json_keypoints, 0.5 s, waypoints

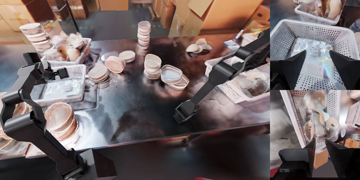R 16 -757 234, -7 -48 -87, -27 -83 48, 27. L 529 320 169, 68 -4 -73, -6 -100 -1, 65. Camera -135 72 667, 55 -26 -79, -43 -90 0
{"right": {"points": [24.6, -699.4, 338.9, 22.3, -737.7, 222.9, 9.9, -776.7, 245.4]}, "left": {"points": [446.6, 324.4, 256.9, 525.9, 277.1, 169.1, 531.1, 362.5, 169.6]}}

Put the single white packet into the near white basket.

{"right": {"points": [24.6, -699.2, 338.9, 22.4, -737.8, 222.9, 10.1, -776.5, 245.3]}, "left": {"points": [440.6, 323.8, 272.8, 521.5, 276.0, 186.7, 526.8, 361.5, 186.9]}}
